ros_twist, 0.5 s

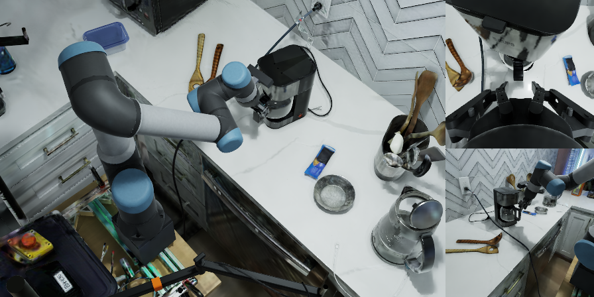R 494 -10 157, 36 2 -93, 7 -100 0, 55. Camera -310 -706 1645, 36 38 -85, 73 -69 0

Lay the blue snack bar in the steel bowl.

twist: {linear: {x: 0.042, y: -0.198, z: -0.018}, angular: {x: -0.03, y: 0.21, z: 0.12}}
gripper: {position: 0.078}
